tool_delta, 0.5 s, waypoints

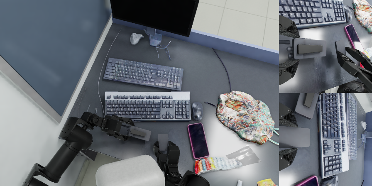R 101 1183 258, -6 62 78, 100 9 1, 50. L -57 1182 315, 69 72 -3, -27 22 -94, 51. Camera 1243, -1 91 41, 100 1 0

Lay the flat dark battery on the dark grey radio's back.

R514482491525513468459 L509483509496499515459
